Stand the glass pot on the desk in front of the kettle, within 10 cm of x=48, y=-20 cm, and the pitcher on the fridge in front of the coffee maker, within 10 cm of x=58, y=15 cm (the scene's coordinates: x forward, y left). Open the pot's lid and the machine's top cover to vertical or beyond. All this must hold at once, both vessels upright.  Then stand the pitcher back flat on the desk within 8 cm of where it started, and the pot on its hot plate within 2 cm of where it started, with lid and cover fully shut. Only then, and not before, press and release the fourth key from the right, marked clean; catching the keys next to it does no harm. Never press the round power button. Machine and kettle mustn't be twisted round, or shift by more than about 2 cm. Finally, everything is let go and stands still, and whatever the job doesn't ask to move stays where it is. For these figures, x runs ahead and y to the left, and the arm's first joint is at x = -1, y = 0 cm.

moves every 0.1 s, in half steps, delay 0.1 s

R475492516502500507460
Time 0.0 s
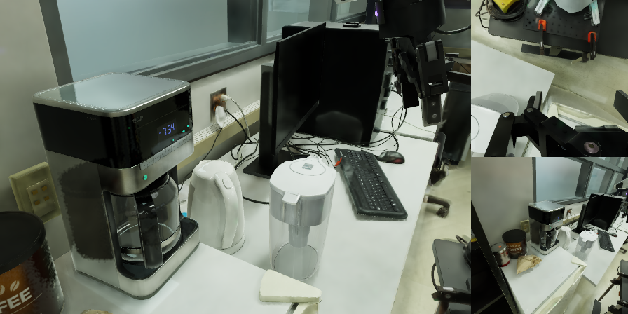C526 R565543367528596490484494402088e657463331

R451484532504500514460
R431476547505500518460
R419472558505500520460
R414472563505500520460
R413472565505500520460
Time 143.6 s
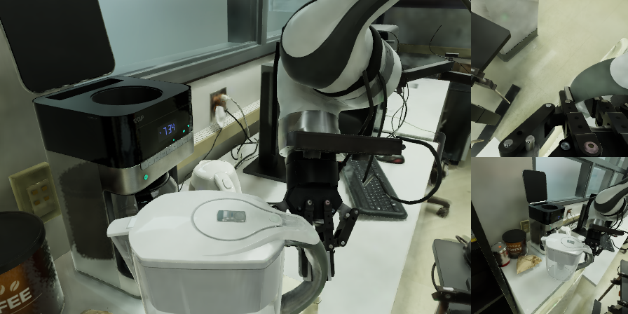C526 R528588341500574433402487486022e616466347

R499444512497490512490
R499444512497490512490
R498444514497490512490
R497448512497492512490
R492450506497494512490
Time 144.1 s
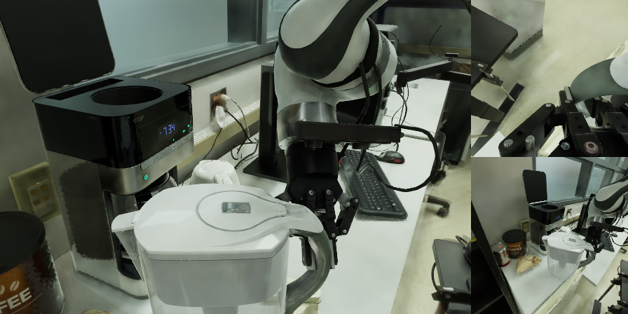C526 R530586343503574433402488482022e616466347

R491454502497496512490
R490456499497496512490
R490456497497496512490
R490456497497496512490
R492460498497498512490
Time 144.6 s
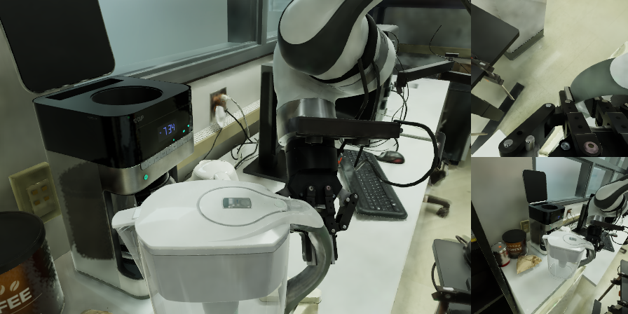C526 R530584344504574433403487481022e617466347

R494468498497498510490
R497480497498500506490
R497494495
R499504496
R499510496
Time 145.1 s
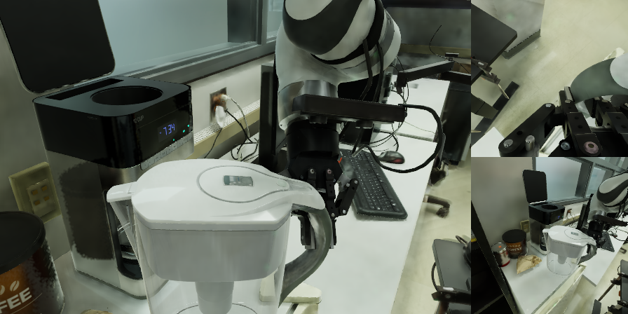C526 R529579344501574433404483479022e620465346

R501510496
R501510498
R498508499
R496506501
R494504500
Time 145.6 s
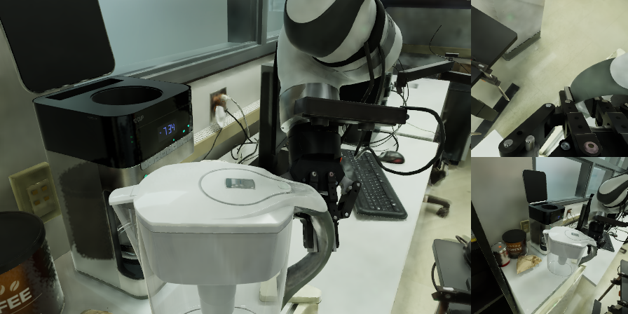C526 R529579344501573432404483480022e620465346

R494504500
R494504500
R509504527500490500490
R524502555500478500490
R534500572500472500490
R544496587499466498490
R546494592499462496490
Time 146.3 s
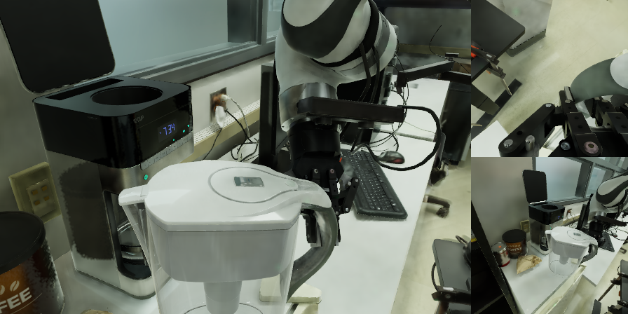C526 R532580349506574433406481472022e618466348

R546494588499462496490
R543494589497462495490
R545494592497462495490
R544494594498462493490
R544496600498464493490
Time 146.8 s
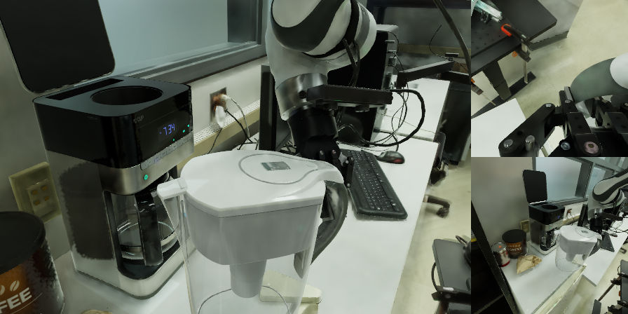C526 R539580365519575436415481452022e614468353

R542496601498464493490
R541496603498464493490
R539494605496466493490
R537494604496466491490
R537494604496468491490
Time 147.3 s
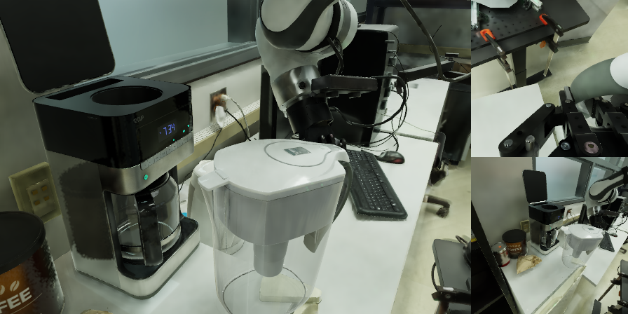C526 R546580382532575442426481435022e608472359

R536496606496468491490
R536496606496468491490
R536496606496468491490
R536496606496468491490
R538496607496468491490
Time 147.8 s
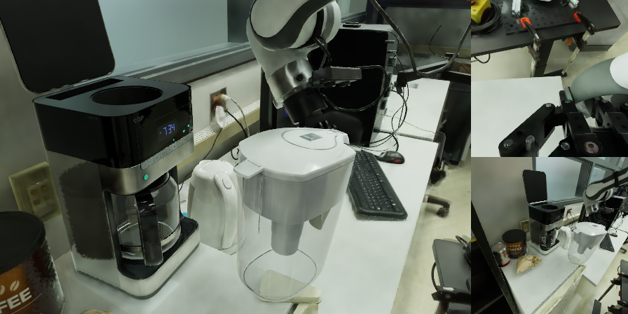C526 R550581401542576450440482422022e603477366

R538494607496470491490
R538496607496468491490
R536498606496468491490
R536502606497466489490
R531510604495464488490
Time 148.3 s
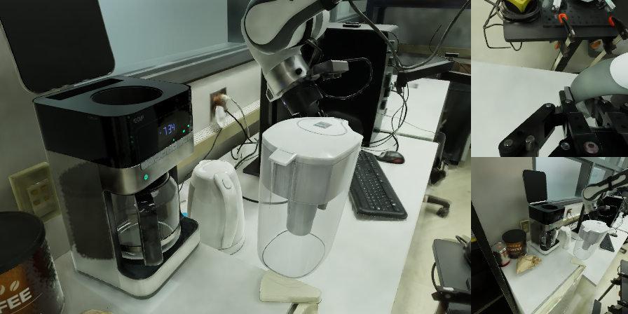C526 R554582419550576459456482412022e599483372

R527516603495462488490
R523520596495464488490
R517528592497462489490
R513536593497460489490
R510534580499464489490
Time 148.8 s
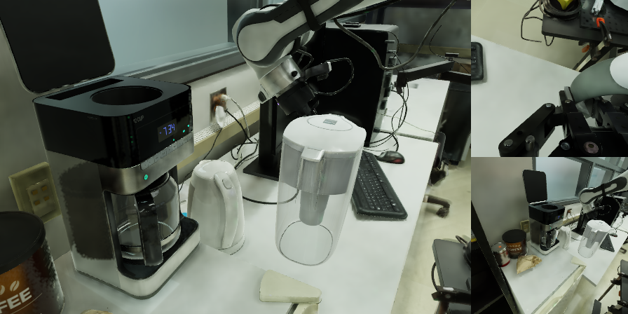C526 R555586436558576471476482404022e594491377

R504544580499462489490
R500550581501460490490
R499544570501464490490
R499554568501466490490
R500560566498468491490
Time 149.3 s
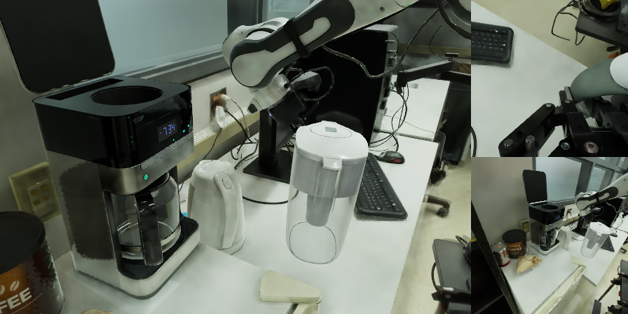C526 R554594449564576485497483402022e589499381

R502562567498470491490
R510570561501478490490
R514572554501486490490
R520568547501492490490
R522554540499494489490
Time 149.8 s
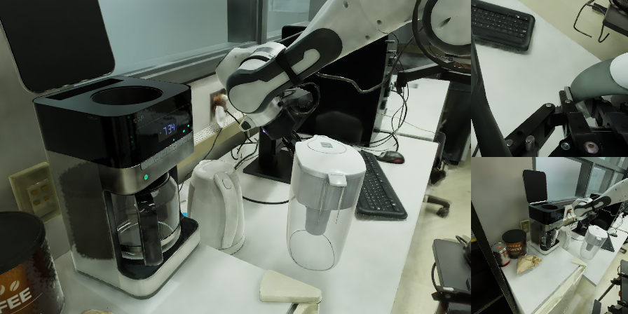C526 R551607457565576493509483402022e585507384

R522544531498494491490
R520534524498494491490
R519526520500494492490
R520522516501494490490
R521520514501496490490
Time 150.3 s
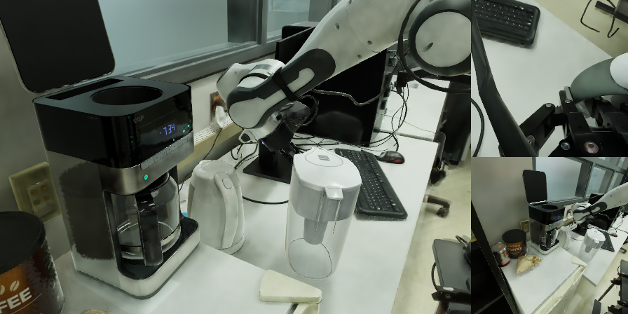C526 R551615460565576493510483402022e584514387

R523518513501496490490
R523520513501496490490
R523520513501496490490
R523514513501496490490
R525510513501496490490
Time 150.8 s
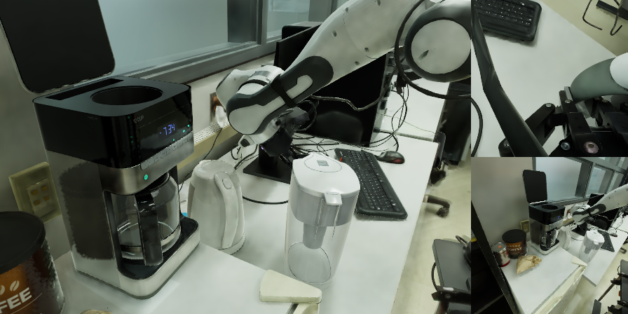C526 R551619460565576493510483402022e583516387

R526504512501496490490
R526500512501496490490
R526500512501496490490
R526500512501496490490
R523500509500498492490
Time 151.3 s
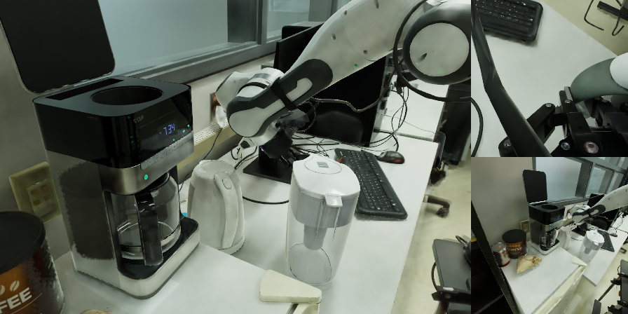C526 R552620461566575495511483402022e583517388

R516500502498500493490
R509498496
R504494495
R497494495
R497496497
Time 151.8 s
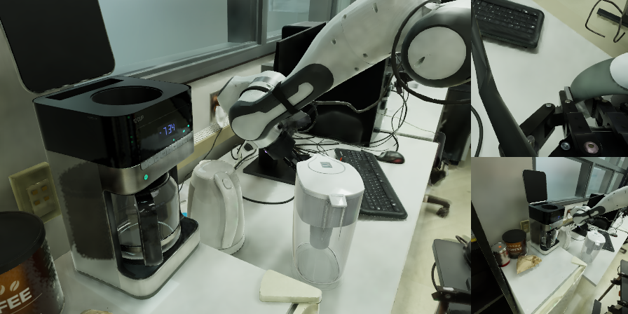C526 R554620462568573495511483402022e583518388

hold
hold
hold
hold
hold
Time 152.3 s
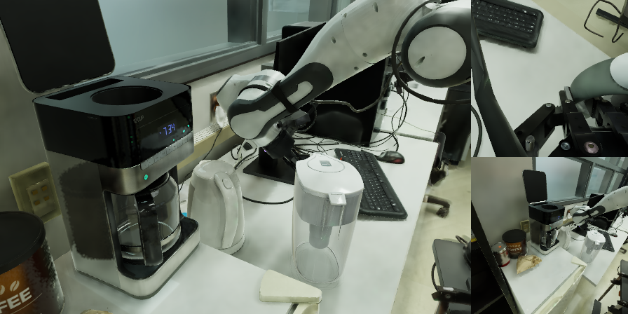C526 R554620462568573494511482402022e583518388

R500508500
R498514499
R498518499
R498522499
R498522501
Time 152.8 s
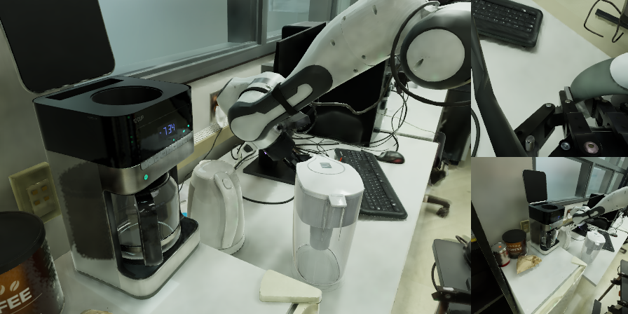C526 R554622461569572494511481402022e583520389

R497524503
R495520505
R495514505
R495510505
R495506505
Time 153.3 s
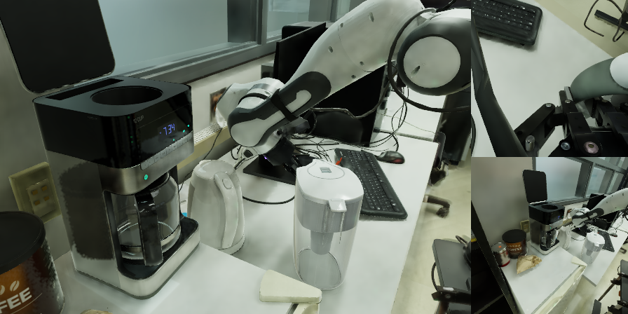C526 R555624461569572493511481402022e583521389

R495504505
R495504505503500503514
R495504505503500503510
R497504503503500503510
R500506500
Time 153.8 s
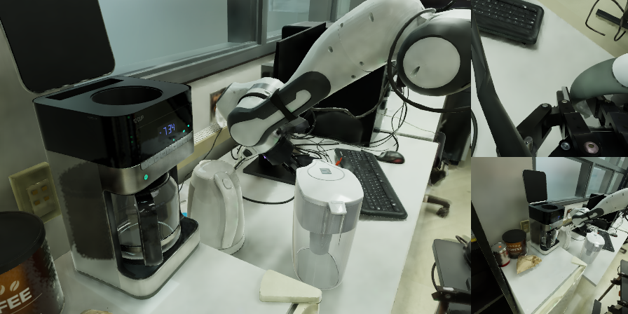C526 R554624462569572494511481402030e583522389

R502510499
R503514497
R503514497
R501512496
R501510498
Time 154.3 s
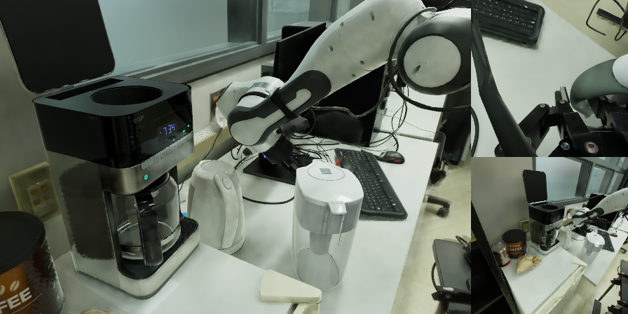C526 R554624462569573494512481402032e583521389

hold
hold
hold
R500494500
R500496500
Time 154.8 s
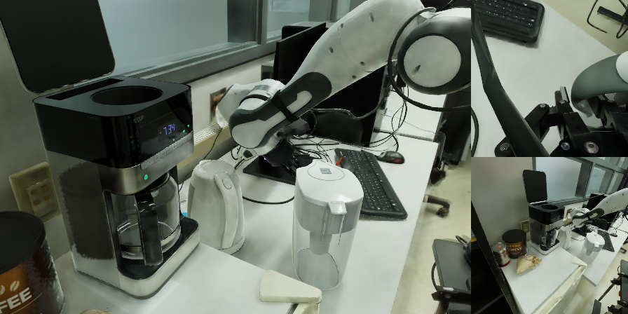C526 R554625461568573495511483402032e583521389

hold
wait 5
R483496501
R466494501
R444480499
R428470496
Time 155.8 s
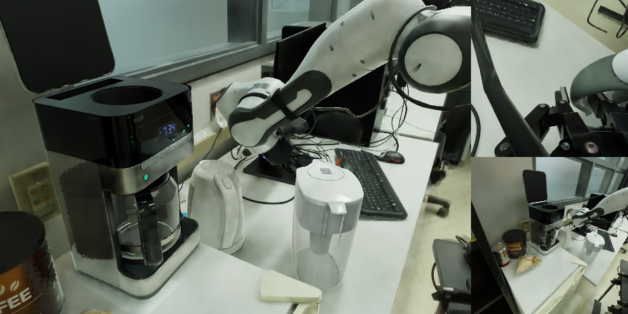C526 R552624462568573495512483402032e582521388

R426442491498500501500
R428424490497500503500
R432402483493492517500
R436386478492484529500
R442372469491478539500
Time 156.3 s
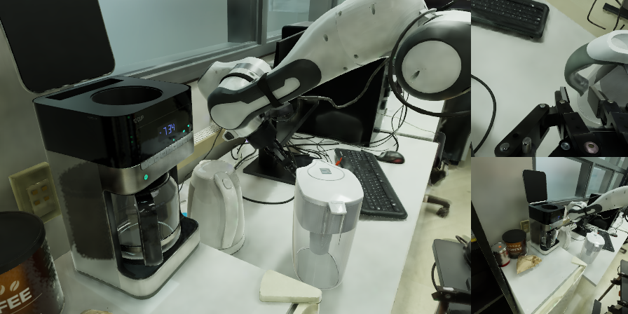C526 R538609461564577500516487402032e581518385

R448360462489476545500
R455358454489474547500
R462362450488472549500
R464368450490470549500
R466374451490470549500
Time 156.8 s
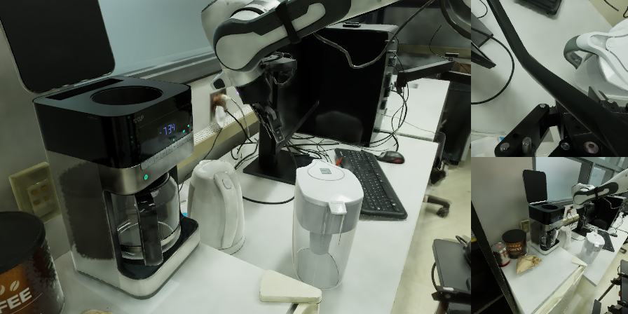C526 R527585458541591507533493406032e590497379

R460382451488474549537
R451388453486478550537
R440402456481486551535
R430416459479492552526
R423426465477496552518
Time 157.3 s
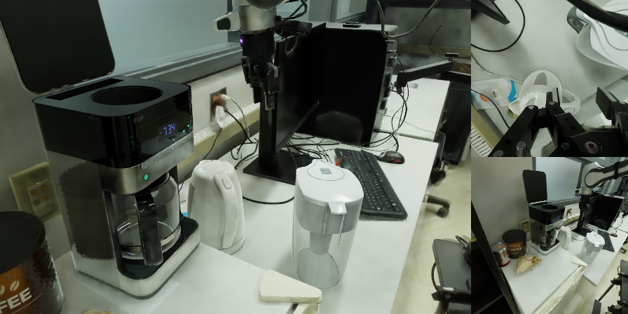C526 R516562450510599505545500411056e602481371

R418432468475498551509
R415432470473500551500
R413428471473500551500
R410424474474498553500
R407418476476498554500
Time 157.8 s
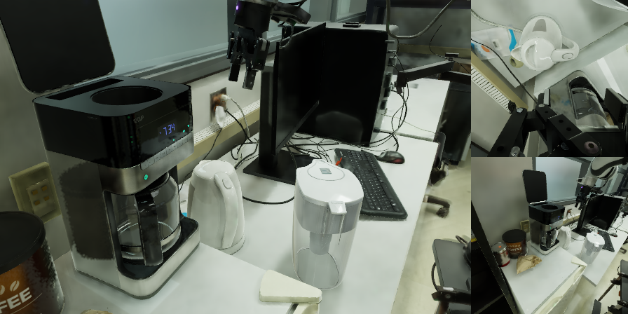C526 R501549442478597490542500409070e607477370

R407416478476498554500
R407414478476500554500
R405416481476500554500
R407416484476500554500
R404426493478500554500
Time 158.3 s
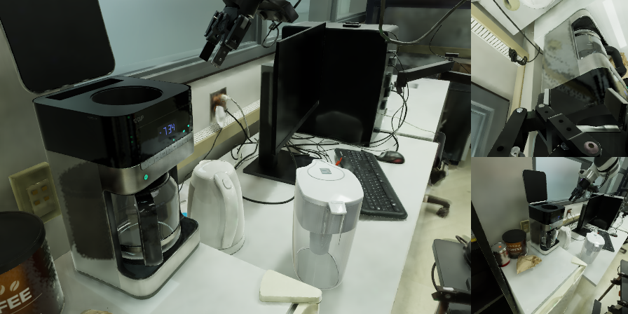C526 R485535435449583478539499408070e609477371

R401436505481500553500
R423460515487498540500
R418472526486498542500
R407472536485498546500
R419474537488498540500
